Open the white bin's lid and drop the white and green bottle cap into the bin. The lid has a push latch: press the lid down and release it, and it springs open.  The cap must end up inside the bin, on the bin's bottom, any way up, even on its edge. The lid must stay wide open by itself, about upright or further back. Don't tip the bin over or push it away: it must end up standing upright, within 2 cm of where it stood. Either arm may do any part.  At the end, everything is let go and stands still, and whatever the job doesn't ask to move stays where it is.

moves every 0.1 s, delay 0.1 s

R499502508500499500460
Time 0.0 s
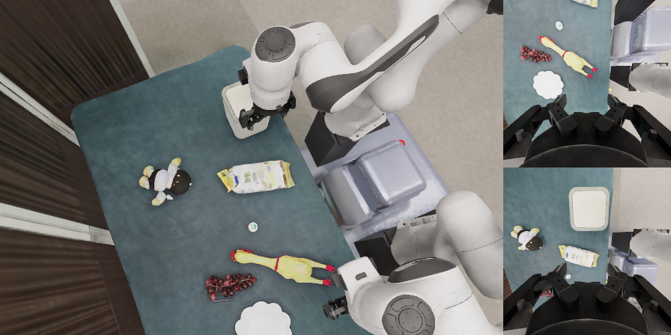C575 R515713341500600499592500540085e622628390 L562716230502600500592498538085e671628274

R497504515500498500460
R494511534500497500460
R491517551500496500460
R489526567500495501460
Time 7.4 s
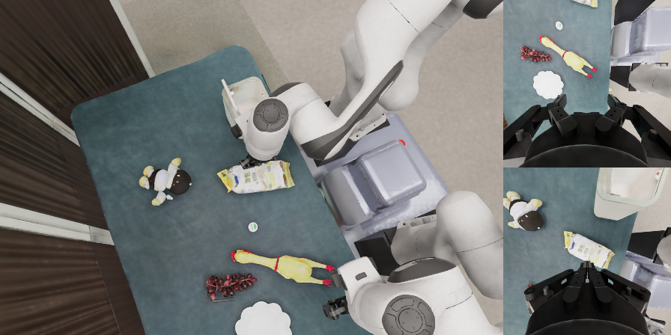C575 R510739318495600501583503555002e597621378 L562716230502600500592498538085e671628274

R492540406498502496499
R493541416498502496499
R494541425499502497499
R494539438
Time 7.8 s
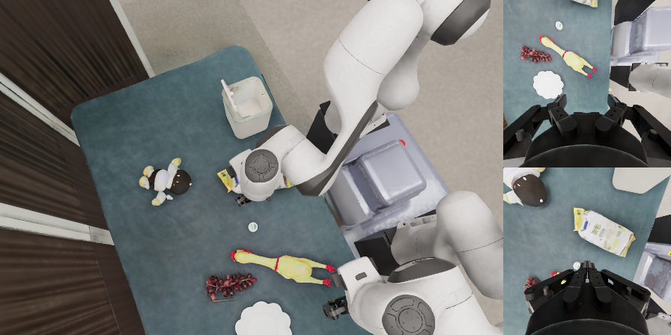C575 R507752295498600500583502555002e578622364 L562716230502600500592498538085e671628274

R495536446
R497530457
R499525465
R500518472
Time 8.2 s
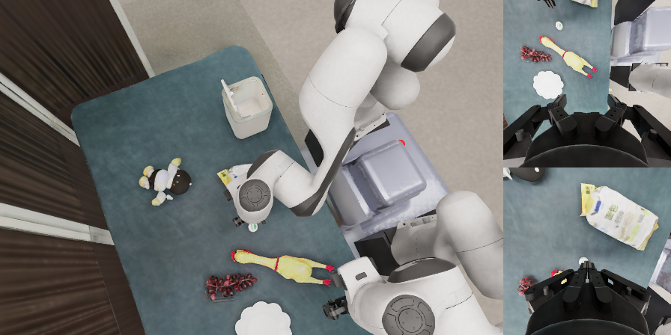C575 R506764285500600500583500555002e565628353 L562716230502600500592498538085e671628274

R501512477
R501504480
R501499482
R501495483
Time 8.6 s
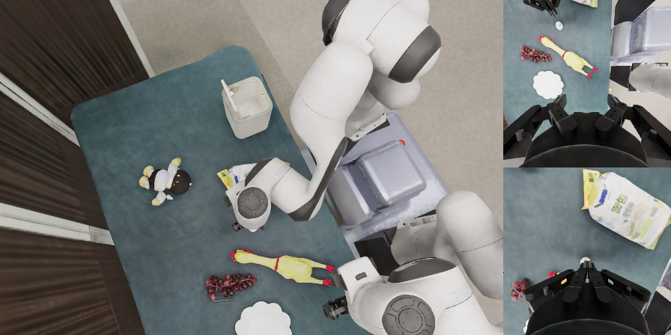C575 R506770282500600501583500555002e561630350 L562716230502600500592498538085e671628274

R501493484
R502493484
R502494484
R502495486
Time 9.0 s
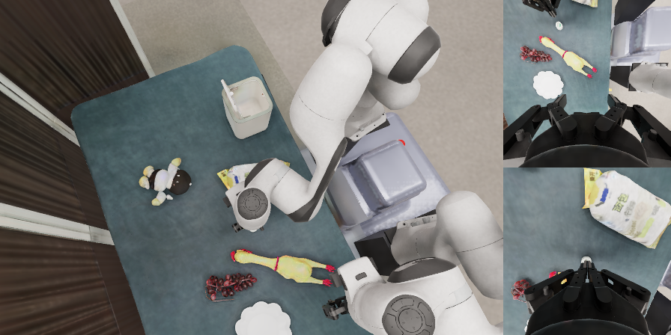C575 R505770281500600500584500555002e561631349 L562716230502600500592498538085e671628274

R502497491
R501499497
hold
R499501503
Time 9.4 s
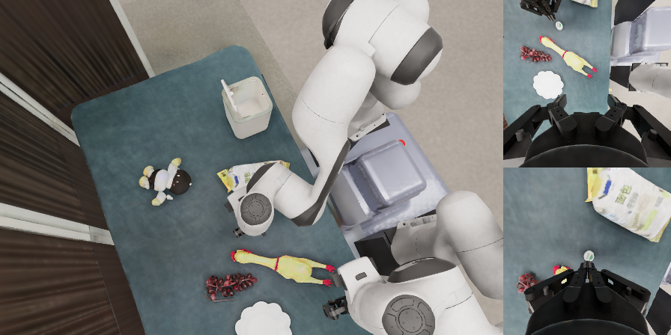C575 R506768277499600499584502554002e561631349 L562716230502600500592498538085e671628274

R499501503
R499500502
hold
hold
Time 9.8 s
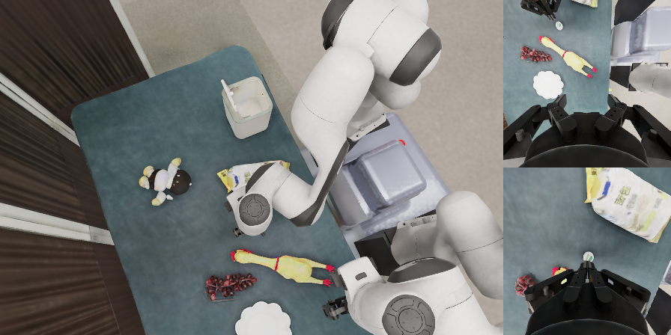C575 R506769278499600500584501554002e561631348 L562716230502600500592498538085e671628274

hold
R501510501500500500540
R502520502500500500540
R502520502499500500540
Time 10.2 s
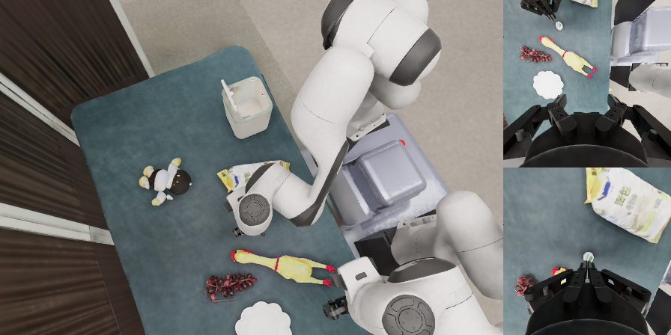C575 R506769278500600500584500554009e561631348 L562716230502600500592498538085e671628274

R501524500499500500540
R500524499498500501535
R499522498498501501523
R499519497498501501511
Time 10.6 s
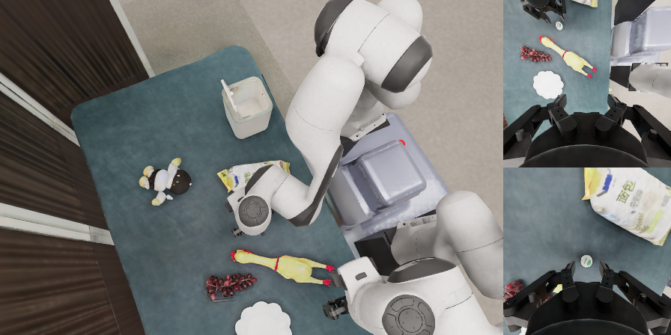C575 R506776279501600501584499554056e558633346 L562716230502600500592498538085e671628274

R500516497
R499510496
R499508496
R499508495
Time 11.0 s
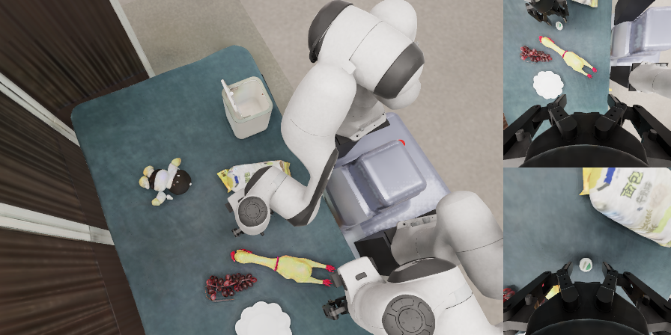C575 R507780280501600501584498554062e555636344 L562716230502600500592498538085e671628274

R499509495
R499511495
R499509495
R499507495
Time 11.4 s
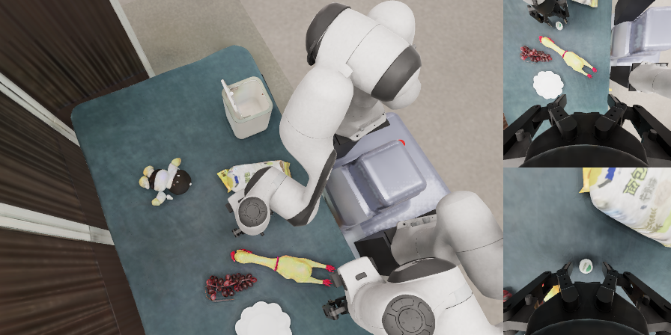C575 R507782280501600501584498554062e554636343 L562716230502600500592498538085e671628274

R499504495
R498502495
R498500496
R499500496
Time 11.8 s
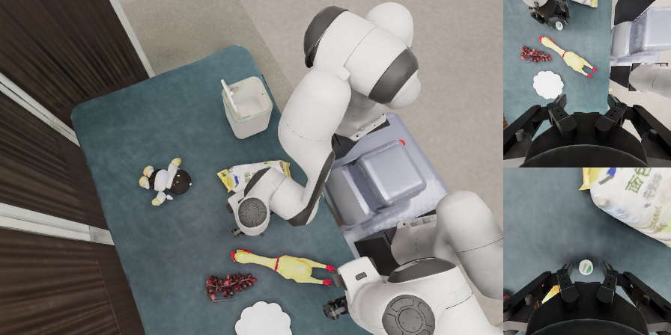C575 R506783279501600501584499554062e553637343 L562716230502600500592498538085e671628274

R500501497
R501501498
hold
hold
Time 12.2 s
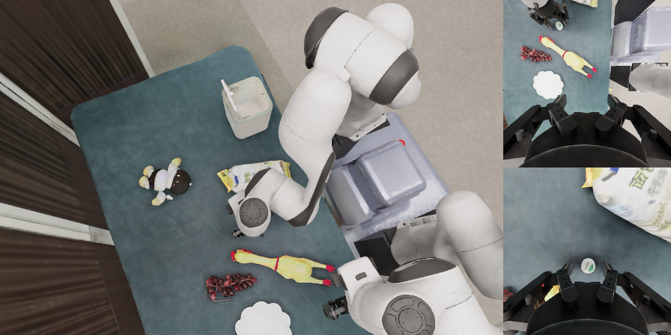C575 R506783278500600500584500554062e554637342 L562716230502600500592498538085e671628274

R500500502
R500500502
R501499502
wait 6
R500499500500500500460
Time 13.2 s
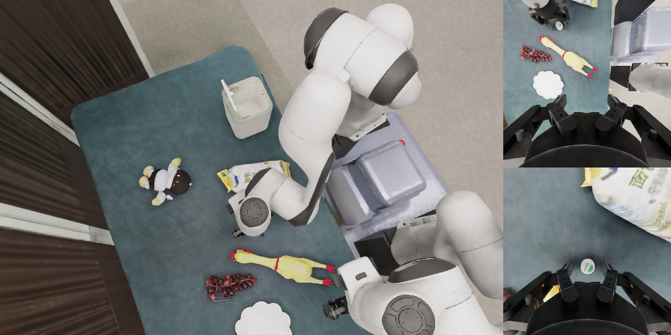C575 R506784279500600500584500553062e553637342 L562716230502600500592498538085e671628274

R500499500500500500460
R500499500500500500460
R500499500500500500460
R500499500500500500470
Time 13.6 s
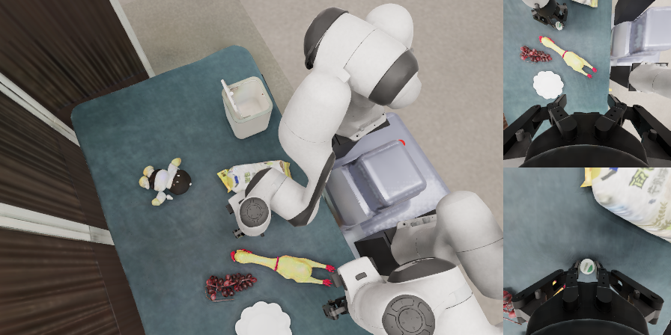C575 R506784279500600500584500553029e553637342 L562716230502600500592498538085e671628274

R500499500500500500472
R500499500500500500472
R500499500500500500472
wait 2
R500491501500496500490
R501483502500493500490
R502464507500486500490
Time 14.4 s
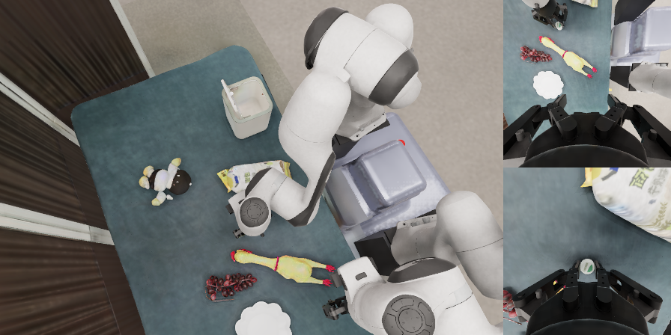C575 R506784278499600500584501554028e554637343 L562716230502600500592498538085e671628274

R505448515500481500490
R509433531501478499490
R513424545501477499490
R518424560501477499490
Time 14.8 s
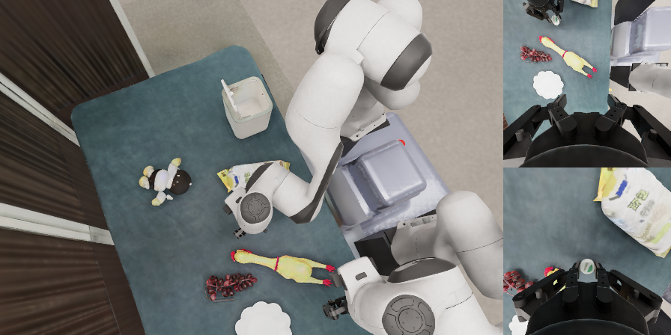C575 R506772280498600499573502568025e560632349 L562716230502600500592498538085e671628274

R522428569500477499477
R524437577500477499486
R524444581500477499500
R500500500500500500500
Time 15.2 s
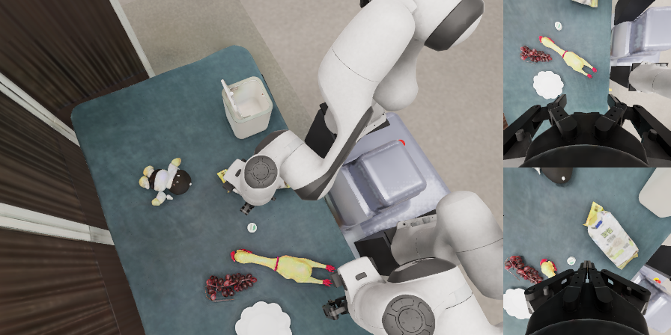C575 R508752298498600501555500584001e578622363 L562716230502600500592498538085e671628274

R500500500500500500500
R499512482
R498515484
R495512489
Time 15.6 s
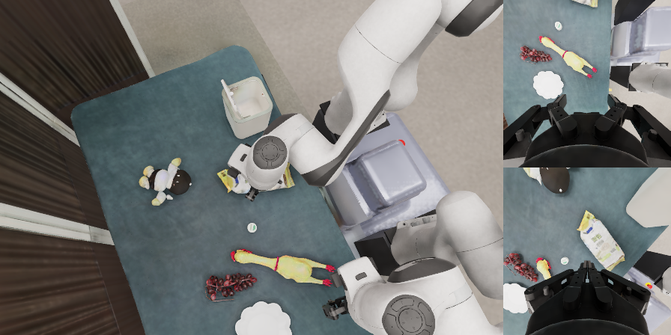C575 R510747304496600501552501586001e587621369 L562716230502600500592498538085e671628274

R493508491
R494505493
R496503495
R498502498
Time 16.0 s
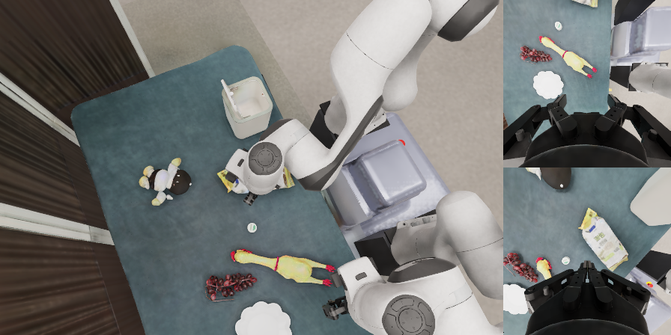C575 R509750302498600501552501585001e583621367 L562716230502600500592498538085e671628274

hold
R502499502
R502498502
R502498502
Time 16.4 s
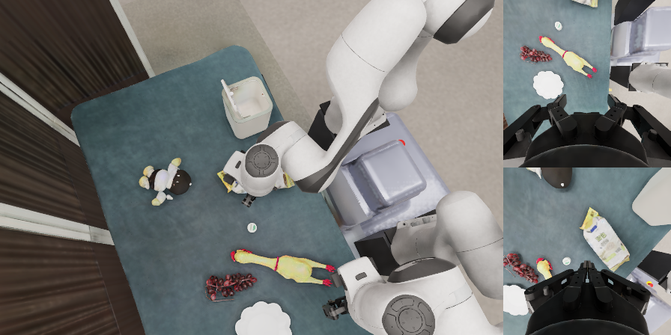C575 R508750301499600501552500585001e582622366 L562716230502600500592498538085e671628274

R502498502
R502498502
R500500492500502500540
R499502481500504500540
R497507468500507500540
R494514457499508499540
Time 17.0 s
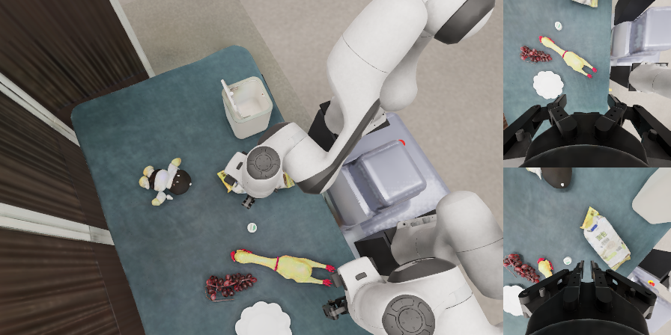C575 R509750299498600501554500584021e581622365 L562716230502600500592498538085e671628274

R493520454499509498535
R492531454499509498523
R492540457499510498511
R494541462499509497500
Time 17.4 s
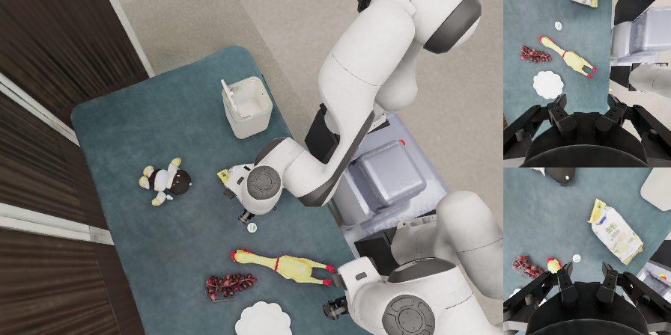C575 R507753289497600501562502579062e574624360 L562716230502600500592498538085e671628274

R496546470499509497500
R496548477499509498500
R495547482500509499500
R496536488500506499500
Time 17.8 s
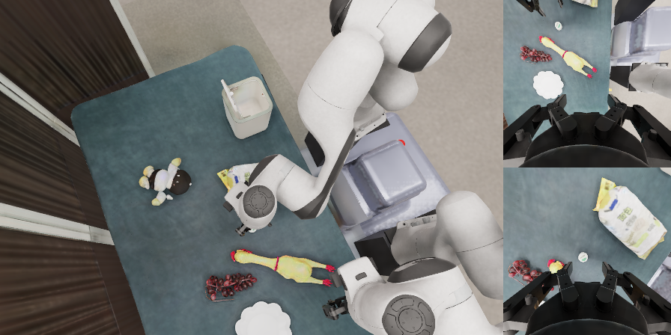C575 R507765281498600500569501572062e564628353 L562716230502600500592498538085e671628274

R496532491500505499500
R495527493500503500500
R495524494500503500500
R496522495
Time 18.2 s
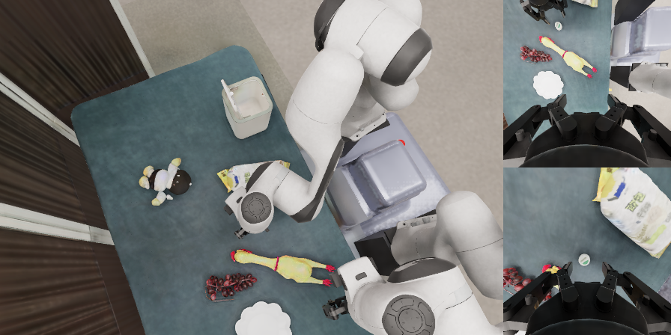C575 R507774280500600500573500568062e557632349 L562716230502600500592498538085e671628274

R497520495500502500500
R497518495
R497516495
R496515496
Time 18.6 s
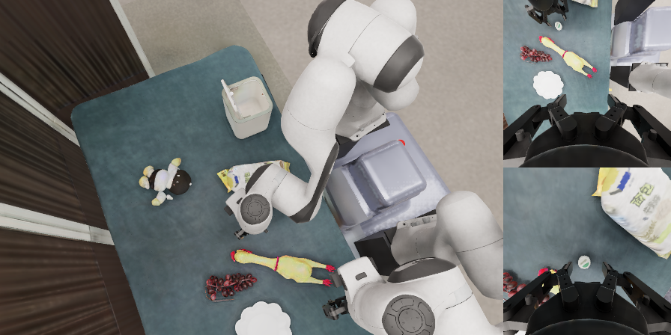C575 R507778279500600500574500567062e555635347 L562716230502600500592498538085e671628274

R496515496
R496516496
R496513496
R496511496
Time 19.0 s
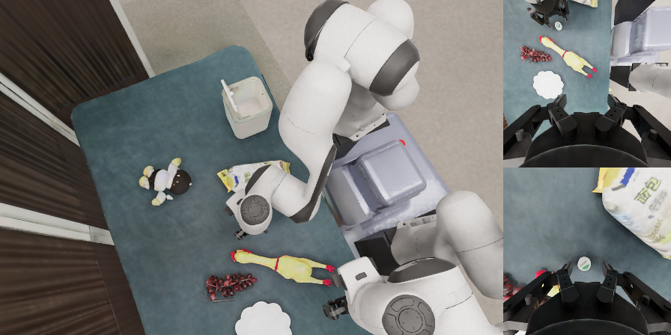C575 R507781279500600499574500567062e553636346 L562716230502600500592498538085e671628274

R496508496
R496506496
R496505497
R497505497
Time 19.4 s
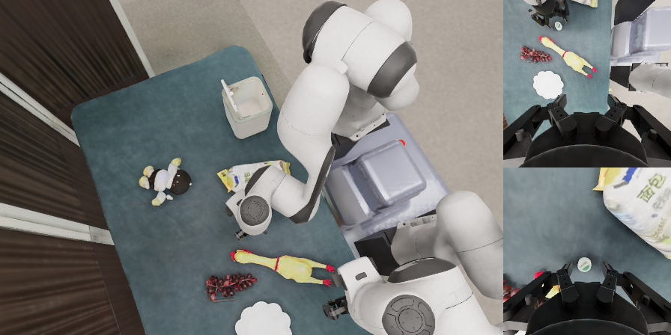C575 R507782279500600499574500567062e553637345 L562716230502600500592498538085e671628274

R497505497
R499505498
R499503498
hold
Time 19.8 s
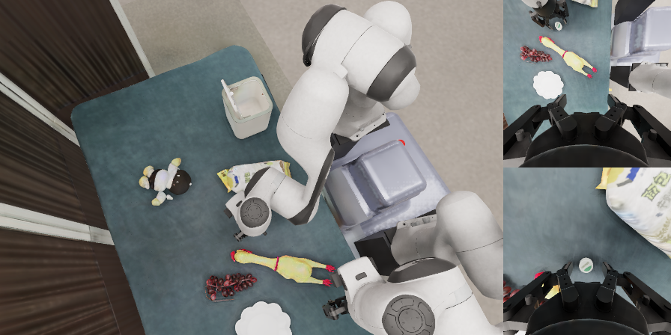C575 R506783278500600500574500567062e552637344 L562716230502600500592498538085e671628274

hold
R500498501
R500498501
R501498501
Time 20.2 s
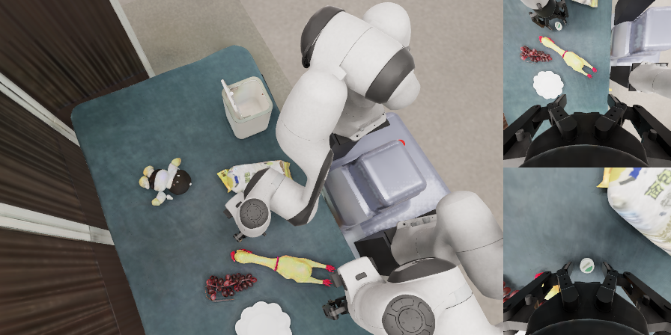C575 R506784278500600500574500567062e552638343 L562716230502600500592498538085e671628274

R501498501
R501498501
R501498501
R501498502
R501498502
R501499502500501500460
R501500501500501500460
R501500501500500500460
R501500502500500500460
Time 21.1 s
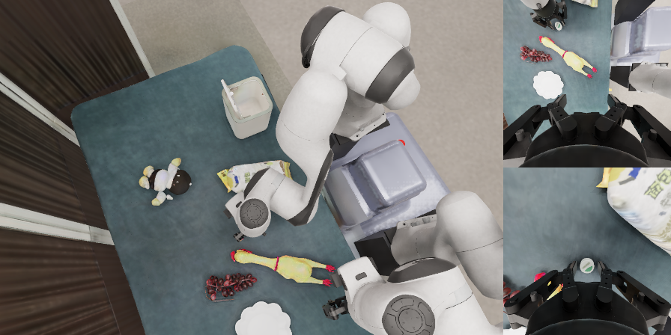C575 R506784278500600500575500566038e552638343 L562716230502600500592498538085e671628274

R501500502500500500470
R501500502500500500472
R501500502500500500472
R501500502500500500472
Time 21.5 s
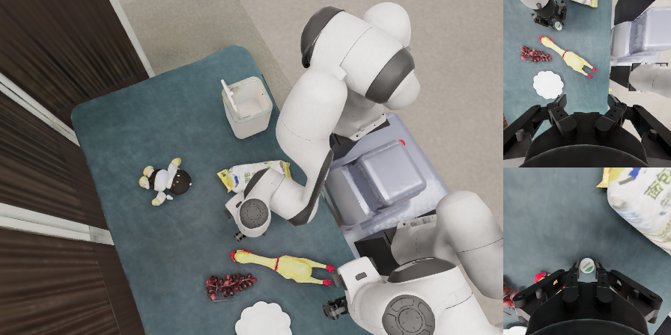C575 R506784278499600500575501566028e552638343 L562716230502600500592498538085e671628274

hold
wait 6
R501492502500497500490
R501483503500494500490
R502465508500488500490
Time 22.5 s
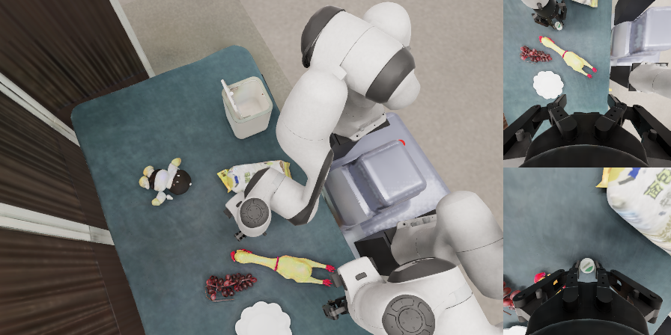C575 R506784278499600500574501567028e553637344 L562716230502600500592498538085e671628274

R504447513500484500490
R508431527501481499490
R512421539501480499490
R517421553500480499490
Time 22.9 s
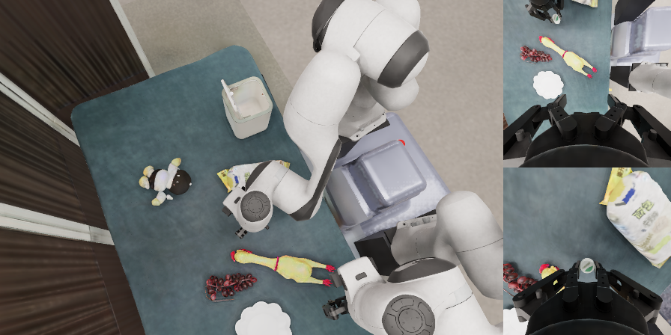C575 R506772282499600500564501577028e559632350 L562716230502600500592498538085e671628274

R520425563500480499490
R522434572500480500490
R522441576500479500490
R520449579499479499490
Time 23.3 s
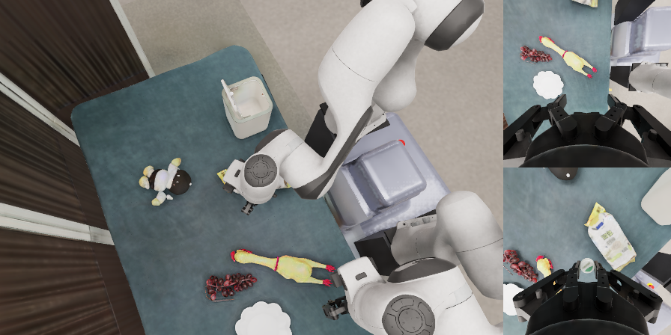C575 R509753300499600501547500588028e580622364 L562716230502600500592498538085e671628274

R518454580498479499490
R515460580497480498490
R513465580497480499490
R510471580497479499490
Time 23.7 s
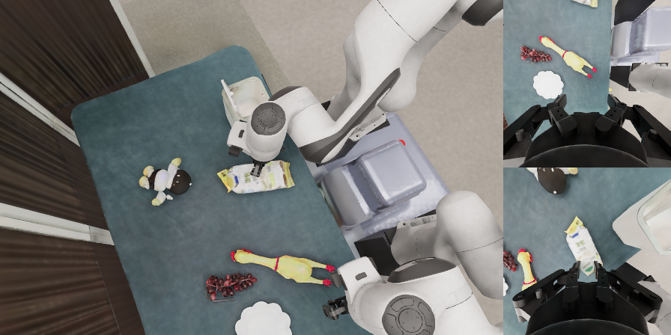C575 R512741325499600502528498596028e601621378 L562716230502600500592498538085e671628274

R506476582497479499490
R500483581498478500490
R496489580498478500490
R492498571498481500490
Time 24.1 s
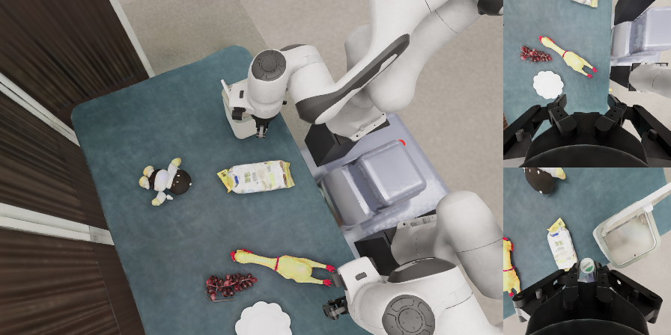C575 R512736354499600501506499600028e615625387 L562716230502600500592498538085e671628274

R489504564499484499490
R486511551499489499490
R482515541499493500490
R481518529499496500490
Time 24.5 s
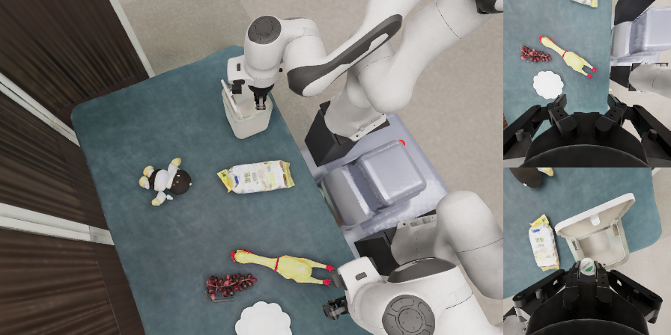C575 R510738370499600500495500600028e618626389 L562716230502600500592498538085e671628274

R480521522
R481520516
R482519512
R485513509
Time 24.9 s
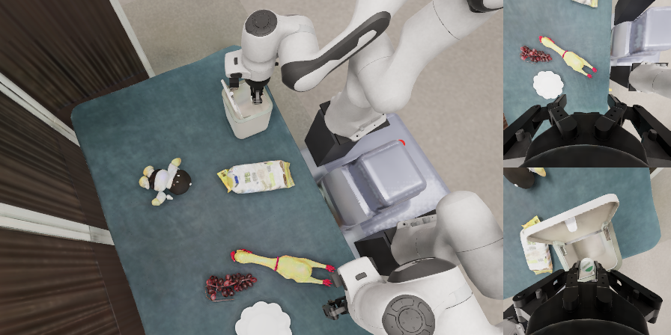C575 R507743376498600498494502600028e614625388 L562716230502600500592498538085e671628274

R486507508
R487502507
R488498506
R487497506
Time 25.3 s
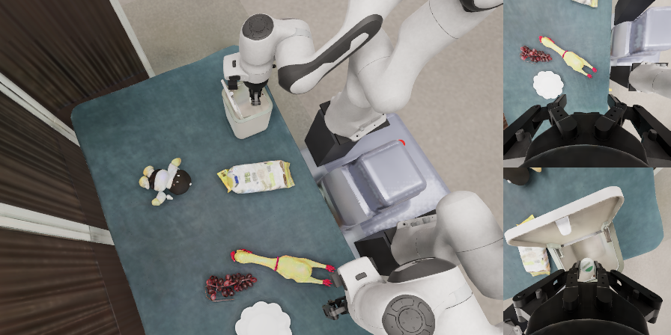C575 R507746376499600499494501600028e609624387 L562716230502600500592498538085e671628274

R488497506
R489498506
R492500505
R496502502
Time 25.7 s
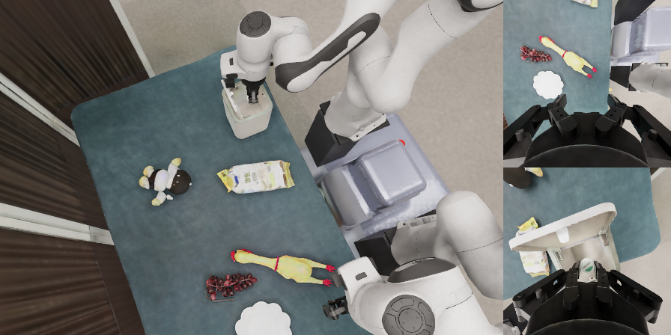C575 R504745377499600499493501600028e608623387 L562716230502600500592498538085e671628274

hold
R502501499
R502499498
R502498497
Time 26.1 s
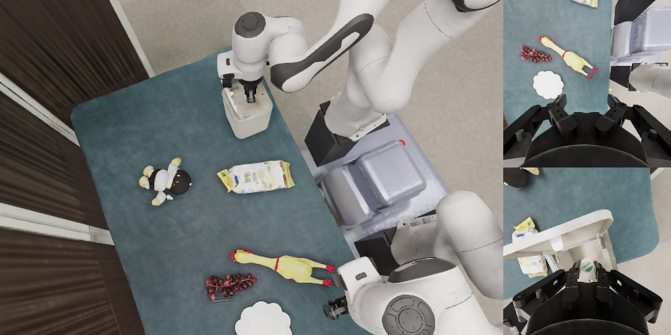C575 R503746378500600500492500600028e605622386 L562716230502600500592498538085e671628274

R502497497
R502497497
R502497497
R502497497
R502497497
R502497497499500501540
R502497497499500501540
R502496497499500501540
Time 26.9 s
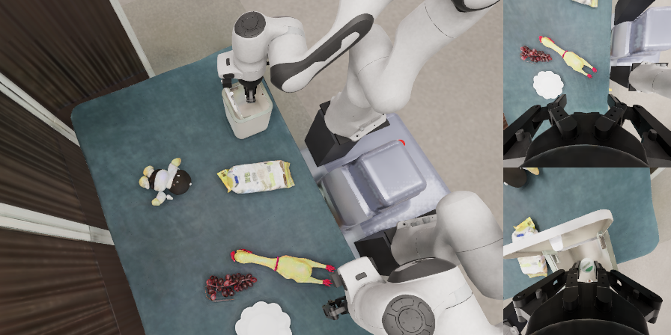C575 R503746378500600500492500600032e605622386 L562716230502600500592498538085e671628274

R503496497500500500540
R503491498500500500536
R504485499500500500525
R506469501500501500513
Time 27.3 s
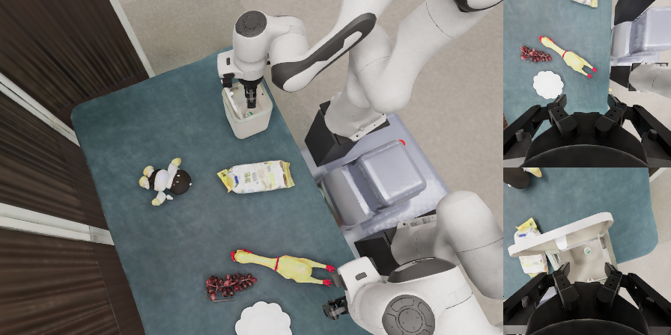C575 R503744378500600500492500600078e607623387 L562716230502600500592498538085e671628274

R507455502
R513443506
R518438509
R522446512
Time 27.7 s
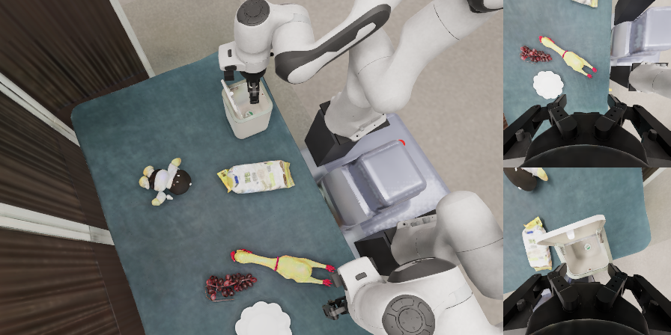C575 R506733378501600500491500600085e616626389 L562716230502600500592498538085e671628274

R525456513
R521471512
R517482511
R510492509
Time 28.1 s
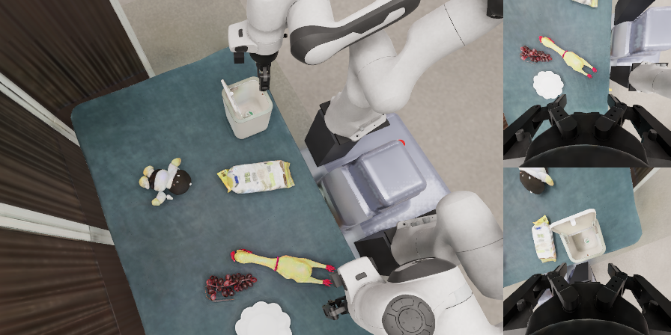C575 R512719380499600498492502600085e630632391 L562716230502600500592498538085e671628274

R505499507
R502503506
R501505506
R501505506
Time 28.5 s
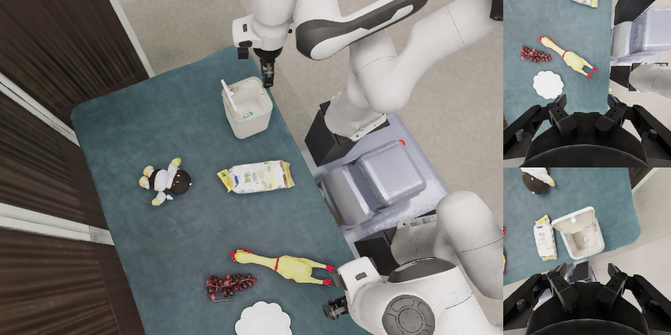C575 R514717381499600498492502600085e633635392 L562716230502600500592498538085e671628274

R501504506
R500503505
R499501504
R498501503
